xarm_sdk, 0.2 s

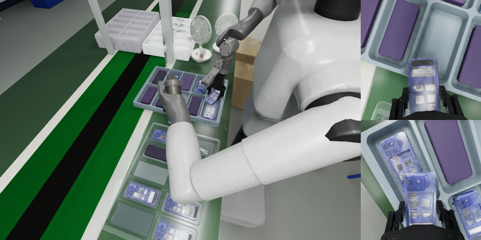R 188 -234 65, 7 19 -98, 90 -44 -2, 55. L 373 -75 63, 15 -40 -90, -94 -35 0, 55. Camera 205 425 714, 15 -56 -81, -97 -25 0
right.set_servo_cartesian([187.7, -233.6, 64.9, -179.1, -11.5, 63.7])
right.set_gripper_position(643)
left.set_servo_cartesian([373.4, -75.3, 63.2, -179.9, -25.6, -69.8])
left.set_gripper_position(642)

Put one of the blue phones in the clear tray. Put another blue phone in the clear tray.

right.set_servo_cartesian([189.9, -202.1, 66.2, -178.7, -11.9, 57.7])
right.set_gripper_position(169)
left.set_servo_cartesian([373.1, -44.6, 65.0, -179.8, -25.6, -63.4])
left.set_gripper_position(169)
